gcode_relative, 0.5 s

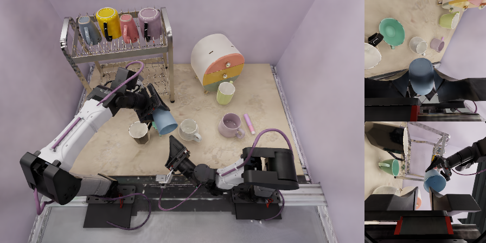R 174 47 187, 69 72 5, -19 12 97, 33. L 272 91 234, 36 -54 -76, 28 -72 64, 64. Camera -114 10 858, 49 -1 -87, 0 -100 1

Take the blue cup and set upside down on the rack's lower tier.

T1 G91 G1 X-10.6 Y-21.9 Z-8.6 A5.1 B7.6 C-3.4 S33.7
T2 G91 G1 X40.3 Y16.6 Z7.1 A0.7 B-11.3 C5.8 S22.5
